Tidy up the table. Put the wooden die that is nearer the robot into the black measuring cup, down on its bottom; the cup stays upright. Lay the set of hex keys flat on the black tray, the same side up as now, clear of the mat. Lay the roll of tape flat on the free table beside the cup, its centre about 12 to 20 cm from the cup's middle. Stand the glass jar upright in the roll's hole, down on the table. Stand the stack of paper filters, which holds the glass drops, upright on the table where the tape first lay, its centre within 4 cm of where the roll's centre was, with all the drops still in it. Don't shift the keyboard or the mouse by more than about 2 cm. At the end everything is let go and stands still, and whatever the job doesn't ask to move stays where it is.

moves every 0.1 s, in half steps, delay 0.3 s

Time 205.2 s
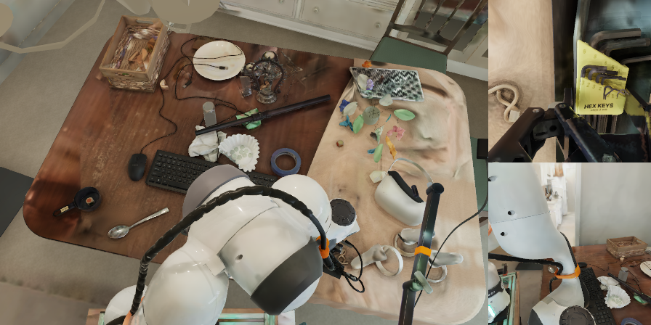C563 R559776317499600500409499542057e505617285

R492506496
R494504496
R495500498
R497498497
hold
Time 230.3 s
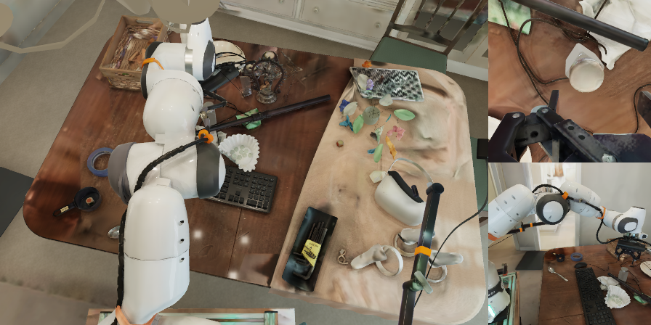C563 R470746442499600500422499438077e467649326

R506530511500554494500
R504534511500552494500
R507538513502552493500
R507550513502542493500
R507558513502534493500
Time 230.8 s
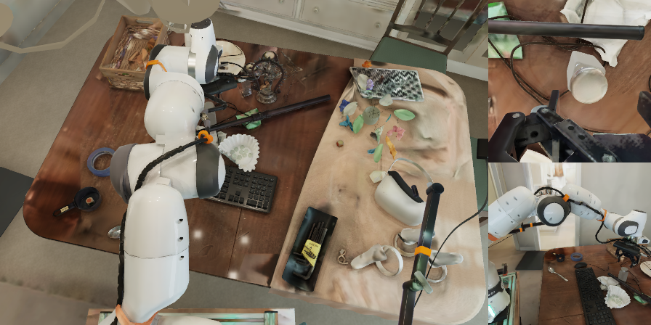C563 R471750441497600499407497463077e467651326

R505566515504522494500
R506572517506514494500
R505562515506510494500
R507548513506506494500
R505528515506506494500
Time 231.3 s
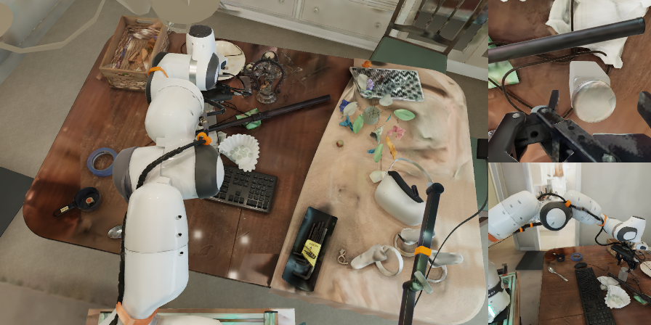C563 R471760441497600497401497486077e466657328

R506512517508504493500
R506502517508504493500
R505500515506504494500
R505502513506504494460
R507502513506504494460
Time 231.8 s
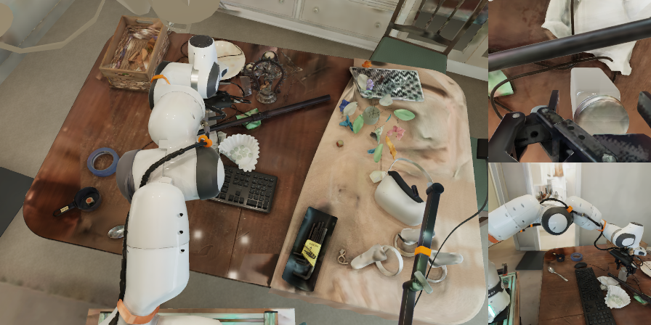C563 R471767440497600497401497487077e466661329

R503502509504504494460
R501504504503502497460
R501504502501502497460
R502504499500500500460
R503504497500500500460
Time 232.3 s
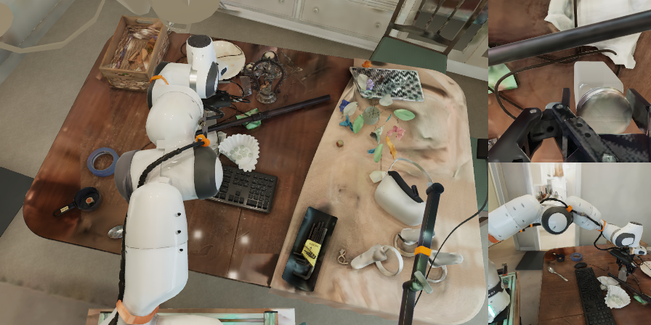C563 R472767442500600500401499489052e465661329

R503504497500500500460
R503504497500500500460
R501504497
R501504496
R501504496
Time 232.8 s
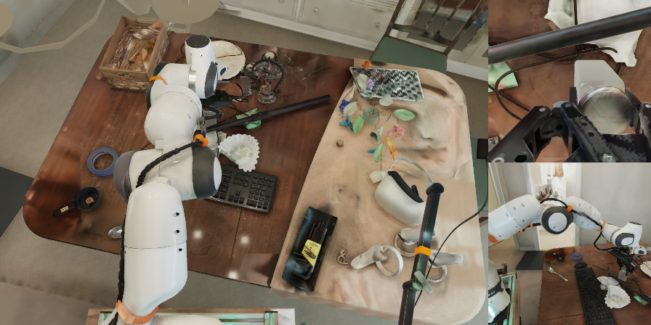C563 R472767443500600500401500489044e464661329

R501504496
R501486496
R501466496
R501424496
R501382496
R495346491
R487324481
R486362473492500501490
R482392466492498501490
R478420463491500499490
R484448466491500499490
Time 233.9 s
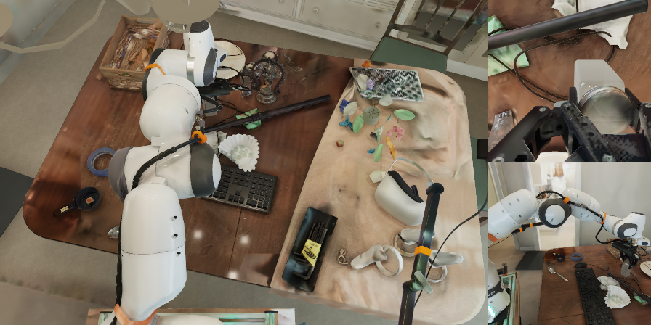C563 R472750445500600503401500490044e464654327

R489460470491500499490
R495468474493500498490
R498470477493500498490
R499470479493500498490
R497468480
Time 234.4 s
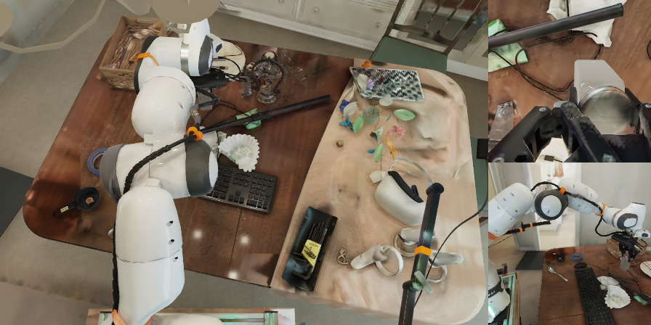C563 R470741444499600503401500490044e464647325

R497470484
R498476488
R501488491
R502500495
R504508499
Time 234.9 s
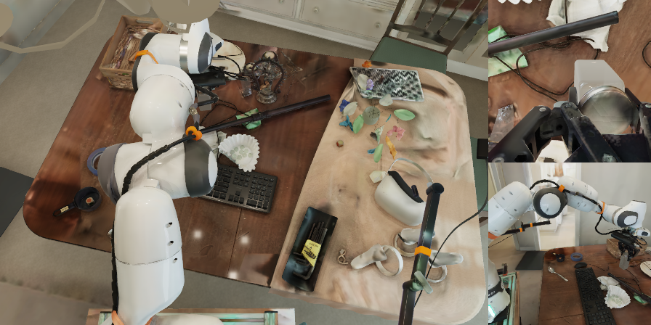C563 R469738442499600500401499490044e463645324

R503508501
R501506504
R500502506
R499502509
R499502509
